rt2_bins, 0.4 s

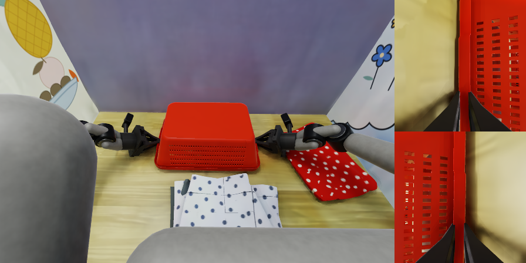R 533 -152 19, 43 76 -49, -1 -54 -84, 9. L 531 210 17, 44 -74 -50, 2 -55 84, 9. Base. Camera 63 58 548, 70 1 -71, 1 -100 0

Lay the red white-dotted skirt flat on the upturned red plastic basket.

0 127 125 130 125 129 126 198 128 129 130 130 127 128 197 128 128 128
